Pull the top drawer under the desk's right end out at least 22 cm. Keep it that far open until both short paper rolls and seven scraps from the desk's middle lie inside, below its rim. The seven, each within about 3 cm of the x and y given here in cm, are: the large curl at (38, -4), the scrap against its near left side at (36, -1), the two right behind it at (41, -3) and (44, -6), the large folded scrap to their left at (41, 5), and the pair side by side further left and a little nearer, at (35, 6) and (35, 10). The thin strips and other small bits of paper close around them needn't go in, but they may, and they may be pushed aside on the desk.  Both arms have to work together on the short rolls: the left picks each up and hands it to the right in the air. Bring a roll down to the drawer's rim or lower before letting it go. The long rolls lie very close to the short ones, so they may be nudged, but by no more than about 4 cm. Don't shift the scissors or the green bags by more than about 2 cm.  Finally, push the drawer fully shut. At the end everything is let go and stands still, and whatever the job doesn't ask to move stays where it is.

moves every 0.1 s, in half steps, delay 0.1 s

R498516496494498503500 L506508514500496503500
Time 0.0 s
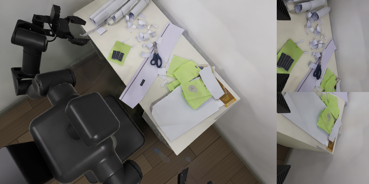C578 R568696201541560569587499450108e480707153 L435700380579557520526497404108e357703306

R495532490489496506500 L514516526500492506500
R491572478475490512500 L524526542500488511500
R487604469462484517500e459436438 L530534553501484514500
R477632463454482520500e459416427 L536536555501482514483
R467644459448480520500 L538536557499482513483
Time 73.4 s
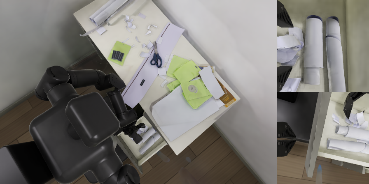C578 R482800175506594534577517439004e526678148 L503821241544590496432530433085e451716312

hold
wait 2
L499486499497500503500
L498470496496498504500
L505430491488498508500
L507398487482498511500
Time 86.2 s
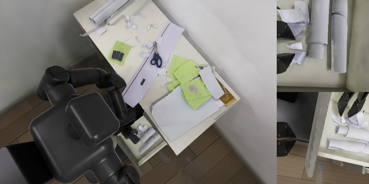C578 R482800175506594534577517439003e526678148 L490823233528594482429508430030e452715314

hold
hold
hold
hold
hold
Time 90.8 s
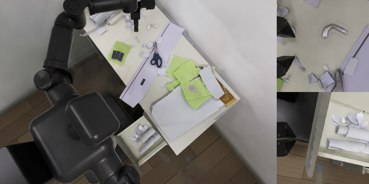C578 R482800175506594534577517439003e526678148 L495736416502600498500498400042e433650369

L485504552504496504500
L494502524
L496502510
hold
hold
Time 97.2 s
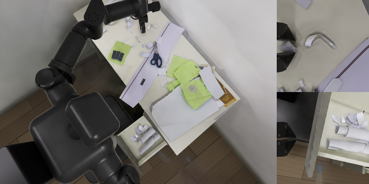C578 R482800175506594534577517439003e526678148 L507747414505600502520501402025e449658362

L495432493
L500440494
L501458496
L497482497
L497494500
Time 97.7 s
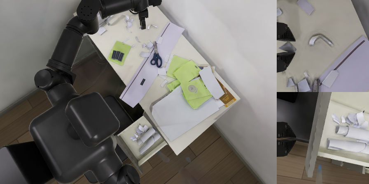C578 R482800175506594534577517439003e526678148 L507735413505600502520501402025e446652364

hold
hold
hold
L499500486499502499490
L502500469497504497490
L510496430494508495490
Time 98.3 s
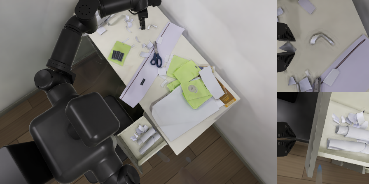C578 R482800175506594534577517439003e526678148 L506735410505600501519500402025e442652365

L516496400493512493490
L519496373490516490490
L519496359488518489490
L518494354488518489490e466516510
L519496356491518489490e475510507
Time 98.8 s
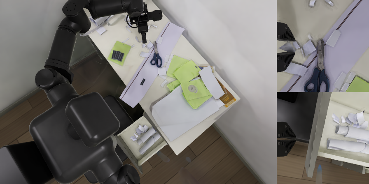C578 R482800175506594534577517439003e526678148 L510734378513599491506490401025e433656369

L515496364493516490490
L514498361490516490490
L513500359490516490490
L513500359490516490490e496488502
L510502359491516492490e504482501
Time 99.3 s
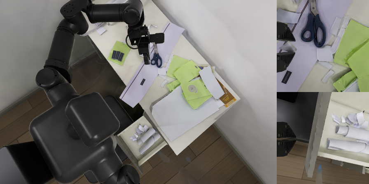C578 R482800175506594534577517439003e526678148 L515732341520596480491481402025e430659369

L508500365494518492490
L507500360493518490490
L504504354491518492490
L497508353491518495490
L494508353494518495490e548508484
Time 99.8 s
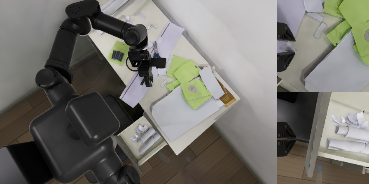C578 R482800175506594534577517439003e526678148 L517732306524593471476477406025e436660367

L486510353494520495490e552508480
L480512356496520496490
L475514359497520497490
L466518357499520499490
L462522359500520497490
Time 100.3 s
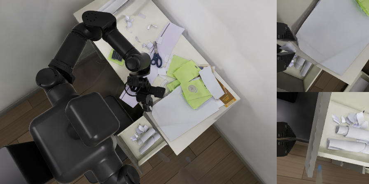C578 R482800175506594534577517439003e526678148 L513734269523591465459476412025e451665359

L459528359500520497490
L455550372503520497490
L455570384506522497490e562544427
L453602413507520498490e543554433
L458622439510516495490
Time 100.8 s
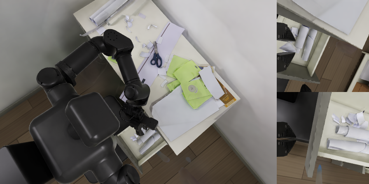C578 R482800175506594534577517439003e526678148 L504748239521591464443482420025e466675344

L455638461510512495490
L453640468510512495490
L455642475511512497490
L457640473513512495490
L461630480510510498490e467586447
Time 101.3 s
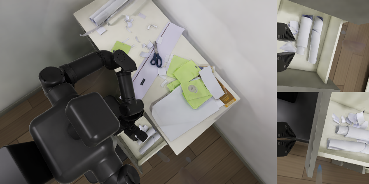C578 R482800175506594534577517439003e526678148 L496783232525593472433495426025e467692330

L461620483507508501490e457584452
L468610484504502504490
L470606486505504507490
L474604492505504507490
L477602495504502504490e447560454
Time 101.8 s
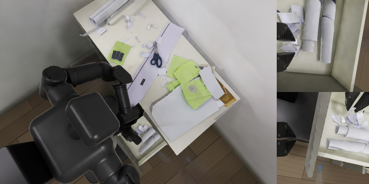C578 R482800175506594534577517439003e526678148 L490811229522594475429498430025e460707319

L477576495e451550465
L480548492500498506490
L493522496500500503518
L497506494499500501518
L501498496500500500515e484510496
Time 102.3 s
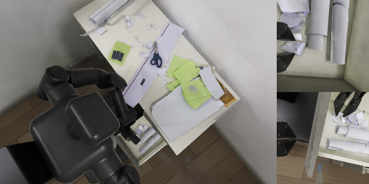C578 R482800175506594534577517439003e526678148 L486822228520595476428498430036e453715313

L500498497500500500506e484510496
L495498493
L497500494
hold
hold
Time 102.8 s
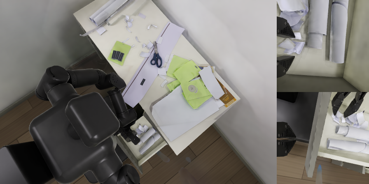C578 R482800175506594534577517439003e526678148 L486822228520595476428498430041e452716313

hold
hold
hold
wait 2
L503484503
L506470503499498499500
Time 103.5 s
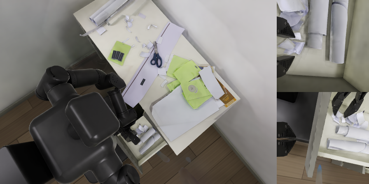C578 R482800175506594534577517439003e526678148 L486822228519595476428497430041e451715314

L520430502496496496500
L524400506496496496500e490494540
L536370506494496495500e489490541
L535358503491494495500
L540354507489492498500
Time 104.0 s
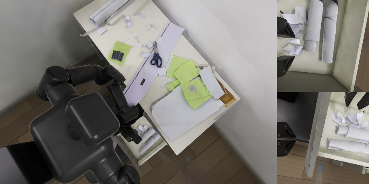C578 R482800175506594534577517439003e526678148 L490797230522594474431496428041e451713322

L543356518489490500500
L548356522489488503500
L546356524489486503500
L549360529489486503500
L545362534487488505500
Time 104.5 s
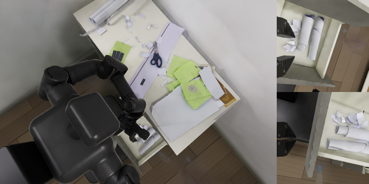C578 R482800175506594534577517439003e526678148 L498761234519592466440483422041e454704332

L550376560492484503500
L553390584493480502500e509418579
L550422611496480502500e484420588
L549446630499480499500
L541466639500482500500
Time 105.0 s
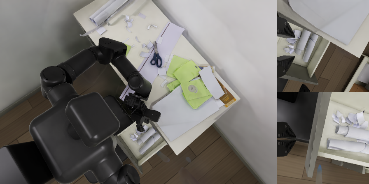C578 R482800175506594534577517439003e526678148 L509737257520590463454475415041e453689348

L536474637501482501500
L530480642504488501500
L521482642504494501500e458436551
L514486644507500501500e465432544
L506490644513506501500
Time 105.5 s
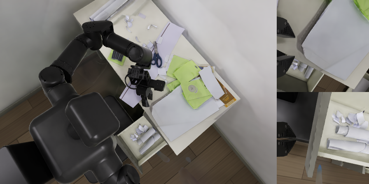C578 R482800175506594534577517439003e526678148 L514733293521592466460476411041e442677361

L494492636513512504500
L490490632513514504500e474454522
L482494628514520502500e456428533
L471496640519528504500e442400536
L461498654520536505500e435392532
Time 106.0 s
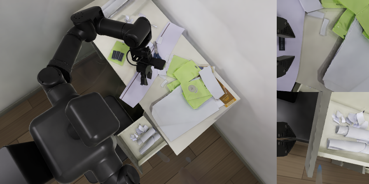C578 R482800175506594534577517439003e526678148 L512734322515595473451484415041e434665367

L450498672524542506500e429392527
L439500681527546509505e427408520
L431502681527546512505e434430512
L436506667525538512500e445456506
L452508643520530508500
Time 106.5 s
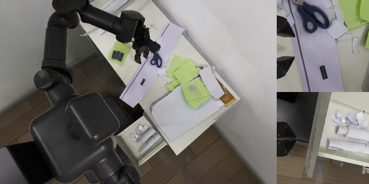C578 R482800175506594534577517439003e526678148 L502734361504599489425495434045e422650371

L462506629517528505500
L463506632516528506500
L464506633517528505500
L466506634517526505500
L464504633517526505500
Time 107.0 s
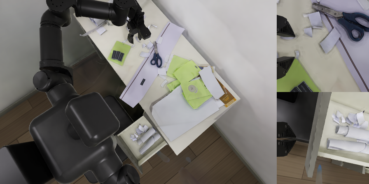C578 R482800175506594534577517439003e526678148 L493735395499600504410501457045e417648371

L465504632517528505500
L465506620514526505500
L470506612514522505500
L479506581511514502500
L485504552507508501500
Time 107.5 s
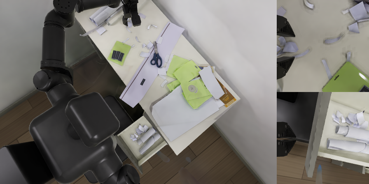C578 R482800175506594534577517439003e526678148 L486736423498598518402502478045e421649371

L492502523503506503500
L499502507
hold
hold
hold
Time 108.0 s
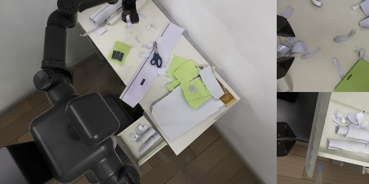C578 R482800175506594534577517439003e526678148 L485736426497598519402501481045e424651371

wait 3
L499510501
L499522504
L497538506
L497548509
L495542509
L495534506
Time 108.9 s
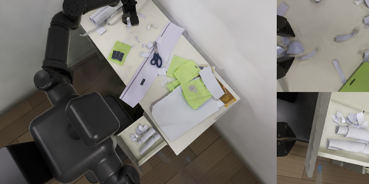C578 R482800175506594534577517439003e526678148 L485745428497598519402501481045e427654370

L497526506
L497522503
L499510501499498499479
L500500500499498499479
L501496501500500500470
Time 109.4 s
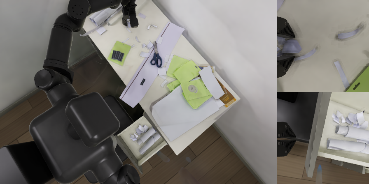C578 R482800175506594534577517439003e526678148 L484749429497598519402501480031e429656370

L503498500500500500479
L501498499500500500482
L500498500500500500483
L500498500500500500483
hold
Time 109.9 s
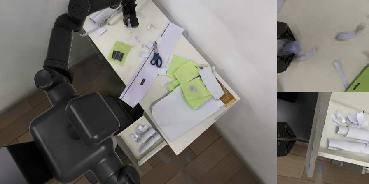C578 R482800175506594534577517439003e526678148 L484749429497598519402501480027e428655370

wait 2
L500486500
L500474500
L500448497
L500430492
L504438496
L507456495
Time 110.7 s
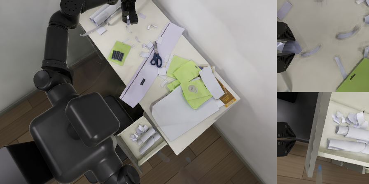C578 R482800175506594534577517439003e526678148 L483737428496598519402500480027e424651371

L503480497
L503492500
hold
hold
L506498484499496499490
L510498468497492497490
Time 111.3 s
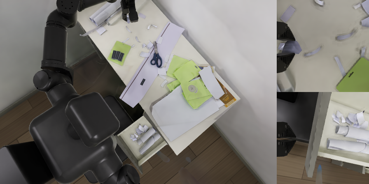C578 R482800175506594534577517439003e526678148 L484734427496598519402501479027e422649371

L520498431490486496490
L527496403487480496490
L536496375486476495490
L539496361481474494490
L540496357481472494490
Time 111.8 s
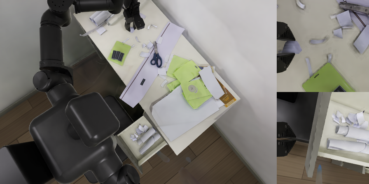C578 R482800175506594534577517439003e526678148 L490734401498600506409500458027e417648372

L540494360483470495490
L540494360483472495490
L538496358483472495490
L537498357483472495490
L537498360483472495490
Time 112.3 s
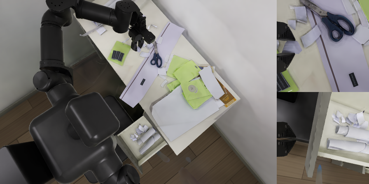C578 R482800175506594534577517439003e526678148 L500733365503599490426495433027e420649371

L537496360483472495490
L537496360483472495490
L538496358481472494490
L539496361481472494490
L536496361481472494490
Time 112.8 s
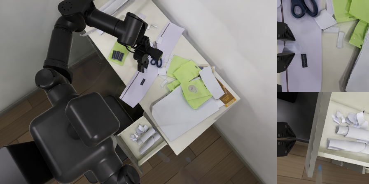C578 R482800175506594534577517439003e526678148 L509732330512597477446487417027e430657369

L534498357481472494490e545538481
L528500343480474495490e538506486
L523504336484474496490e539500487
L511510338489480500490
L493518349492492500490
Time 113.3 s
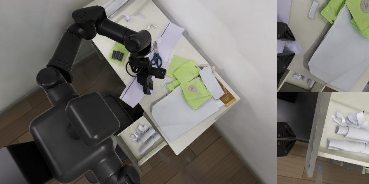C578 R482800175506594534577517439003e526678148 L516732293523592467462477410027e441666364

L482518358496504499490
L472520357496510499490
L465522358499516499490
L458526360500520500490e572518446
L458544369503522497490e568522438
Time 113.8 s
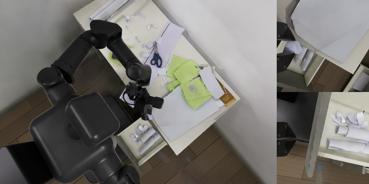C578 R482800175506594534577517439003e526678148 L510736257521590462454475415027e455674354

L460564384508522494490
L458596410511518494490
L462622435512516492490
L463640463514514494490
L465642476515514492490
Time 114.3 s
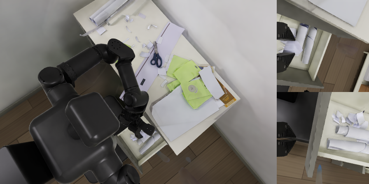C578 R482800175506594534577517439003e526678148 L503761237525592469439490422027e466686338

L468644484517512491490
L465644482515512492490
L471636484514510494490
L475624488515508495490e471570443
L484614491515506495490e464570442
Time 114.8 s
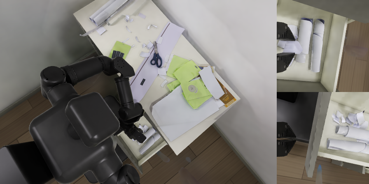C578 R482800175506594534577517439003e526678148 L499795234532592480431508428027e463701325

L484610485510502498490
L490604488511502497490
L488604495514502497490
L484576488507498501490
L482550487503498503490
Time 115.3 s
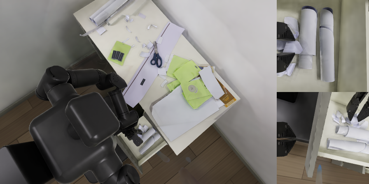C578 R482800175506594534577517439003e526678148 L498819232536593488429518432026e452716311

L494522492500498500519
L490506493497498503519
L496500499499500501515
L500500500500500500506
hold
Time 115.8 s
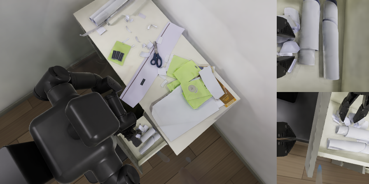C578 R482800175506594534577517439003e526678148 L497822231535593488430518431043e446720307

hold
hold
L500484500499498501500
L500468503496498502500
L504426504492498503500
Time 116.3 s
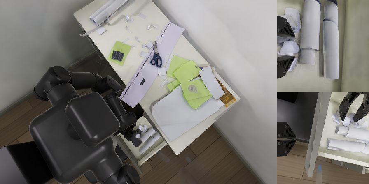C578 R482800175506594534577517439003e527678148 L497819231534593487430516431043e445720310

L505396510487498505500
R510500510 L516366506482496505500e486494547
R522500518 L516354509483494506500e484496537
R536500525 L521348506482490508500
R542500528503502497500 L524350509481488509500
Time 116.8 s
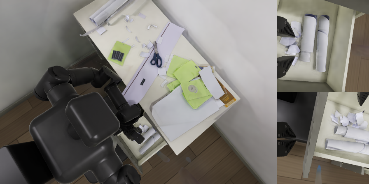C578 R485800177505594534577517439003e527676148 L497787234527593477432501427043e446717320

R560498542507506493500 L530354514482486511500
R571498550508508488500 L532356513482484511500e548458536
R593498567513510482500 L530360520483484509500e564430573
R605498575516512480500 L531368543490486507500
R605498575516512480500 L522388550492486506500
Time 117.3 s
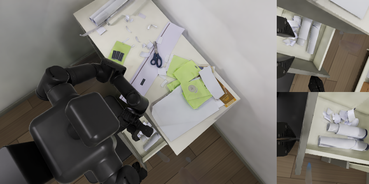C578 R501800189516590540575515436003e529674149 L502750238519591464443481420044e452707330

R600498574513512480500 L519406559493486502500e518418587
R599498573513512480500 L510430572497486500500e498416596
R600496574515512481500 L505444586503488497500
R600496574515512481500 L496460586503488497500
R600496574515512481500 L499464589503488497500
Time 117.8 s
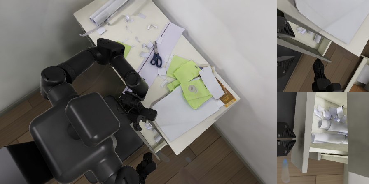C578 R523800205533582546570511430003e532679153 L503733256522591464453478414044e452692348

R593496567513512482500 L498474569501490499500e462450555
R584494562512510484500 L500482547501492499500e473454543
R561494546508506488500 L498492523
R544494532505502494500 L497498506
R533496523
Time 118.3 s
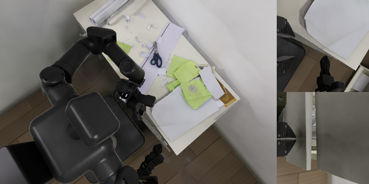C578 R539800217544575550566510426003e534683158 L503729267525591466458479412044e445685357

R533496523
R530496520
R528494517
R520494513
R519490512
